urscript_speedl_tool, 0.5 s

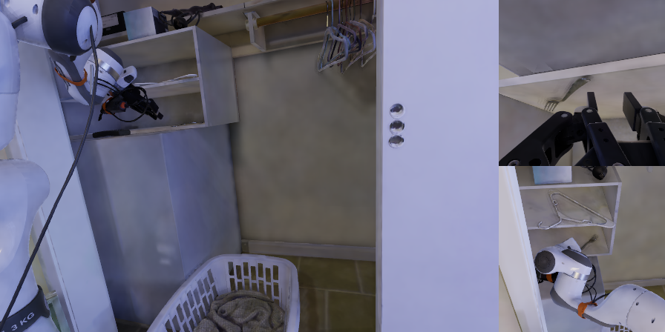R -382 -36 1033, 42 65 63, -82 -2 57, 32. Camera 835, -2 20 98, 99 10 0

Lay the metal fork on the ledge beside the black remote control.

speedl(in_tool([-0.034, -0.019, 0.031, 0.24, -0.03, 0.20]), a=5)
rq_move(164)
